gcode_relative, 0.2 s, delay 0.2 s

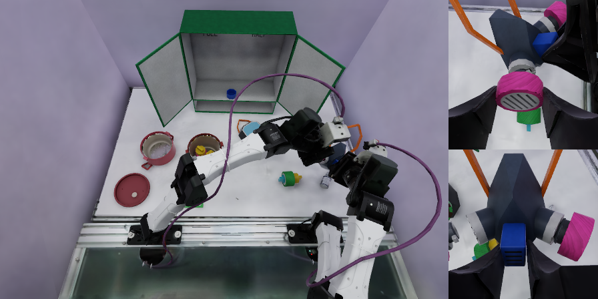R 186 -351 194, 80 -20 -56, -38 -89 -23, 24. L 224 -279 236, 8 -87 -49, -100 -7 -4, 52. Camera -107 37 850, 49 0 -87, -1 -100 0

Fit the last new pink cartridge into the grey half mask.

T1 G91 G1 X0.0 Y0.0 Z0.0 A0.0 B0.0 C0.0 S0.0
T2 G91 G1 X-0.5 Y-0.1 Z0.2 A0.2 B-0.2 C-0.1 S10.8
